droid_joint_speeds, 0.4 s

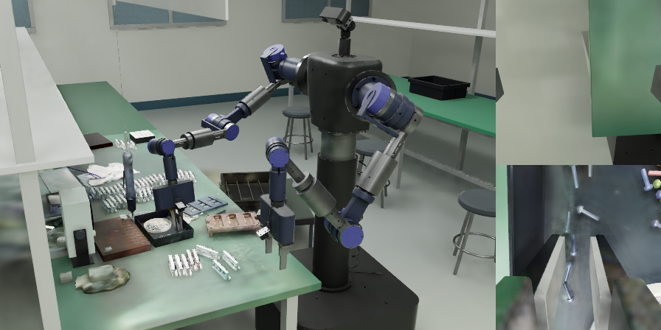R joints 154 -93 -99 -29 20 90 -81, 589 -50 17, -5 20 -98, 97 24 0, 14. L joints 58 81 -93 -108 -12 139 -19, 417 482 143, 1 -1 -100, 3 -100 1, 90. Camera 936 1678 903, -32 -88 -34, -94 34 0

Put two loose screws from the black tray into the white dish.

[0.01, 0.00, 0.00, 0.01, 0.00, -0.01, 0.00, 1.00, 0.00, 0.00, 0.00, 0.00, 0.00, 0.00, 0.00, 0.00]
